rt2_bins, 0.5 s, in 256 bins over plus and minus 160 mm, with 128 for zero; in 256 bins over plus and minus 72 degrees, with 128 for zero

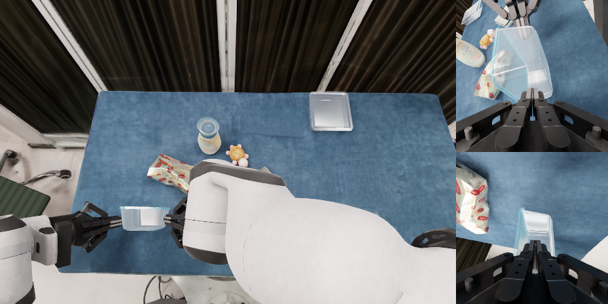R 316 143 92, 19 72 -66, -98 7 -20, 2. L 307 285 95, 31 -68 -66, -87 7 -48, 1. Camera 189 -20 864, 39 2 -92, 3 -100 -1

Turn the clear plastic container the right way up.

0 131 119 123 126 128 127 255 136 147 128 129 128 131 254
